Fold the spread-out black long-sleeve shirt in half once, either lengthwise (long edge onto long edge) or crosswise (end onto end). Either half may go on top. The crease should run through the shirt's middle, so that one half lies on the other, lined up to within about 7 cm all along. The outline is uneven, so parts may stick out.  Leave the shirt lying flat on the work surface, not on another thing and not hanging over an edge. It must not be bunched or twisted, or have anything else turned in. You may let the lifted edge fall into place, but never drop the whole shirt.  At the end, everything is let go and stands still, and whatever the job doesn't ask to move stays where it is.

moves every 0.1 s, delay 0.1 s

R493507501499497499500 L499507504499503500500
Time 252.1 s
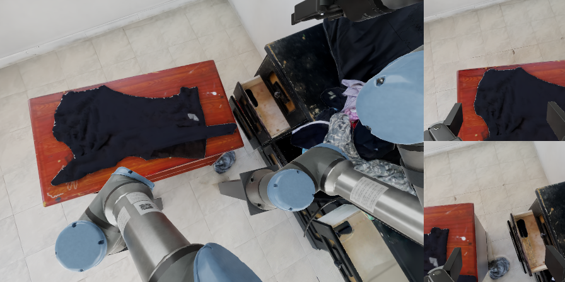C575 R563587344487587548597502523087 L398588305487588546597502523088

R485513502499494498500 L498513508498506501500
R471527504498489496500 L496526515496511502500
R462535504497486495500 L494534519495514503500
R452547506496480494500 L493546525494519503500
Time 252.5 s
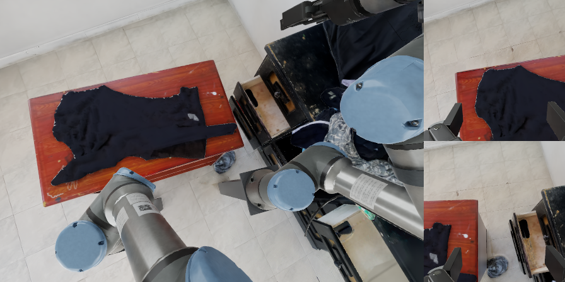C575 R557593344485588545595500531087 L397594308490589545599504514088

R447551506496477493500 L492551528493522504500
R445556507495475492491 L492556529492524504491
R445557506495475491491 L492557529491525505491
R447559506494474491486 L493559527491526504486
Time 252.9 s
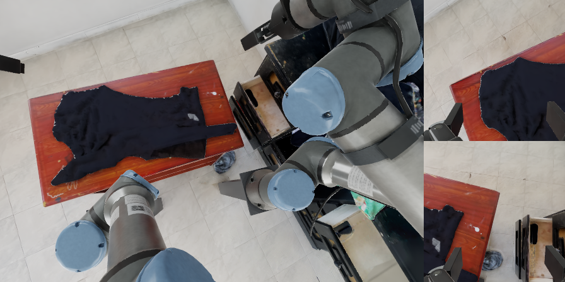C575 R538611347482592536582494557082 L394612318497592538599509486083

R448560505495473491494 L493559527491527505494
R451562505494472491487 L493561525491528505488
R452563505494471491493 L493561525490529505493
R456563505494470490487 L493562523490529505486
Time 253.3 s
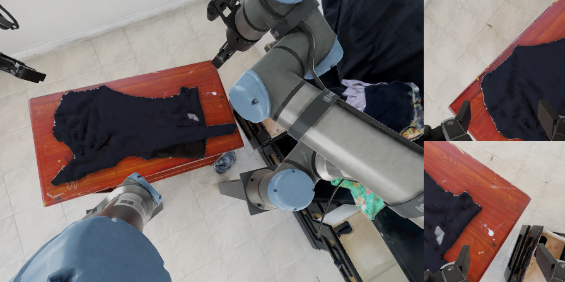C575 R520633349483596523557491581068 L392634328502596528588511453070

R458563504494469490493 L493561522490530505493
R463561504494468490488 L494560519490530505488
R466560504494469490494 L494560517490531505495
R473554503495472491493 L495553514491528505492
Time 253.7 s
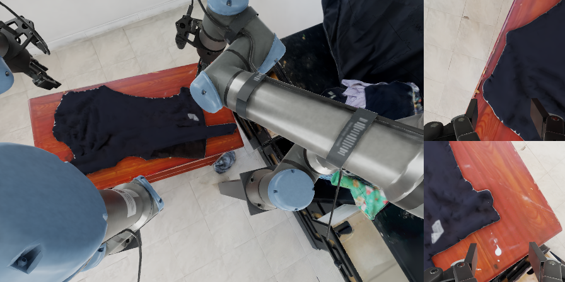C575 R506656350489599510521493598055 L390656335505599513563508423056

R478548502495475492500 L496547512492525505500
R485537502496480493500 L497535508494519504500
R489530501497483494500 L498530506495516503500
R493520501498489496500 L498519504497511502500
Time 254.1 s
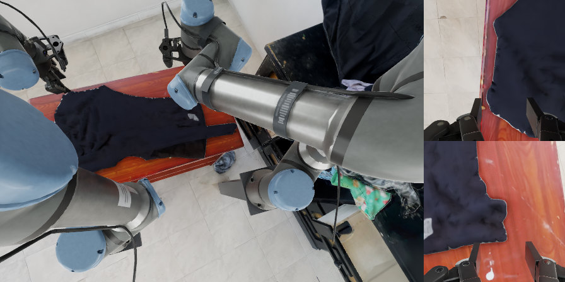C575 R499671351496600502493498600050 L389672338502600503540502408051

R496514500498492498500 L499514503497508501500
R497506501499497499500 L499506502499504501500
R499503500 L499503502
hold
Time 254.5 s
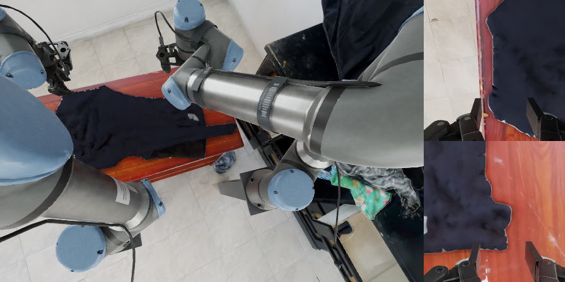C575 R497677351500600500481501598050 L388677339500600500529500404051

hold
hold
R493504501 L503504505
R487508502 L506508509
R482519503500500500493 L509519513500500500494
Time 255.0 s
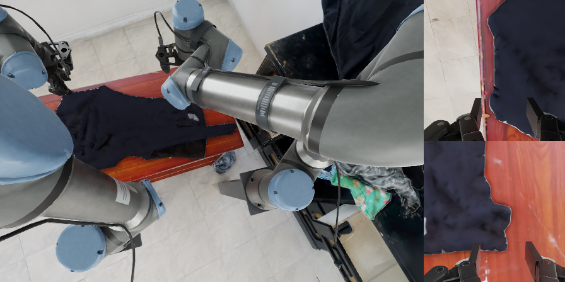C575 R497677351501600499482501598050 L388678340500600500529500404051

R482527503500500500493 L509527514500500500494
R487529502500500500492 L506528510500500500492
R493523501 L503524504
R499515500 L500515500
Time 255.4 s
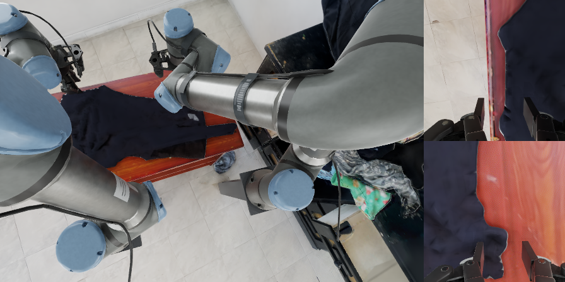C575 R491687352501600499481501598043 L391687344500600500528500404043

R500512499 L501512499
R500507499 L500506500
R500505500 L501505500
R500502500500500500460 L500502500500500500460
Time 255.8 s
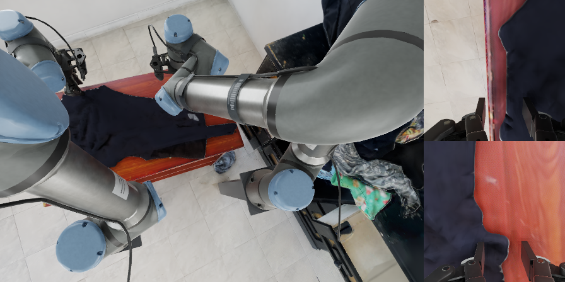C575 R490690352500600500481501598042 L391690344500600500528500404042

R500501500500500500460 L500501500500500500460
R500500500500500500460 L500501500500500500461
R501500500500500500475 L500501500500500500476
R500500500500500500490 L501501499499500500491
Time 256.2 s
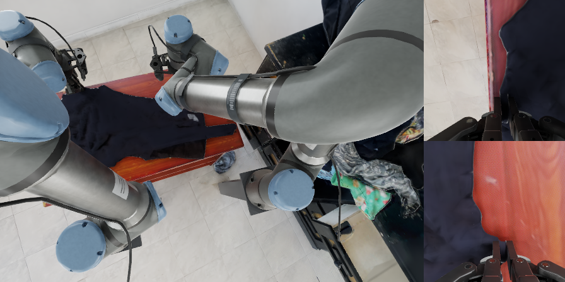C575 R490691352501600500481501598009 L391691345500600500528500404009

R500500500500500500490 L501501499500500500491
R500500500500501500490 L500500499500500500491
hold
hold
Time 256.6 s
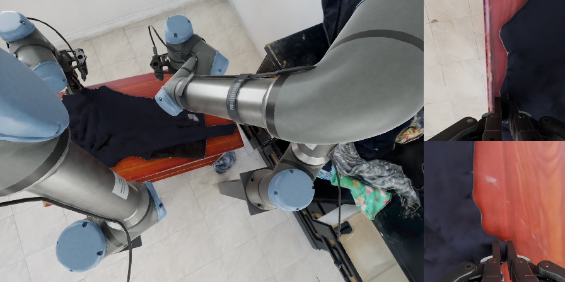C575 R490691352501600500482501598009 L391691344500600500528500404009

hold
hold
R500495499 L500492500
R500490499 L501485499
R500484496 L501476496
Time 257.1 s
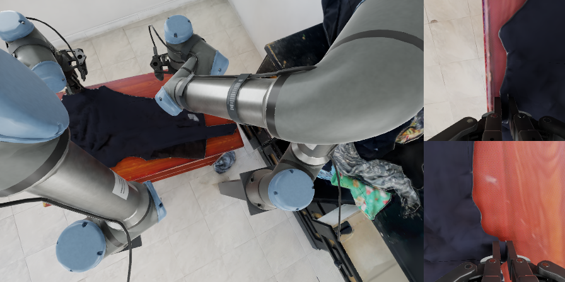C575 R491690352501600499482501598009 L392690344500600500528500404009

R500481495 L500471493
R499482494 L499473492500501500491
R499486496 L499478493
R499493498 L498489497
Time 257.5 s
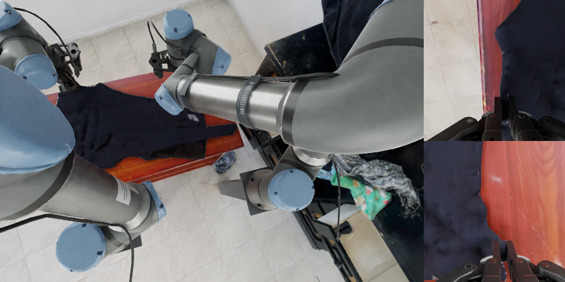C575 R491684350501600499482501598009 L392681342500600500528500404009

R499497499 L499494499
hold
hold
hold
